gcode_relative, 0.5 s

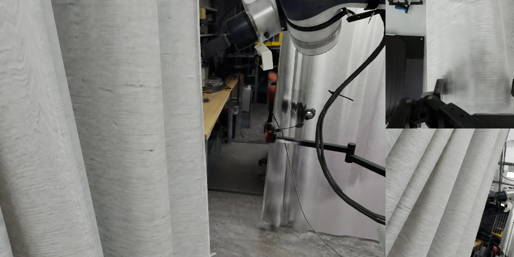R 511 -192 656, 84 25 -48, -29 96 0, 86. Camera 216 446 718, 39 -87 -32, -91 -41 0

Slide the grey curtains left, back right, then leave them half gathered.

G91 G1 X-16.9 Y92.3 Z-0.7 A0.0 B0.0 C0.0 S73.9
